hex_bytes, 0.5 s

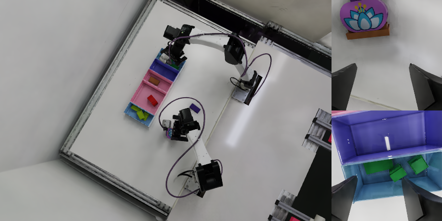R 46 1233 437, -33 82 -46, -77 4 64, 73. L 94 1277 40, -34 94 -2, 8 5 100, 86. Camera 1336, 0 99 12, 100 0 0

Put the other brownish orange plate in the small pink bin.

7FF8008028008008002F286176C81D82E86374A07D
